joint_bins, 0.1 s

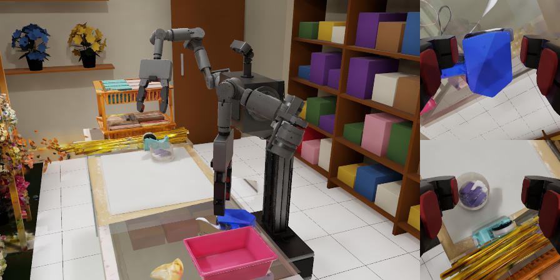R joints -96 -51 -80 93 -15 70 -55, 520 -274 266, 25 44 -86, 86 -50 0, 106. L joints -29 27 2 -105 -108 109 -12, 416 529 86, 1 1 -100, -58 -82 -2, 106. Torso joints 572. Base. Head 0 50. Camera 909 1748 832, -32 -88 -34, -94 34 0

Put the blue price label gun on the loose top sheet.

128 128 128 128 128 128 128 255 128 128 128 129 128 128 127 255 128 128 128 128 128 128
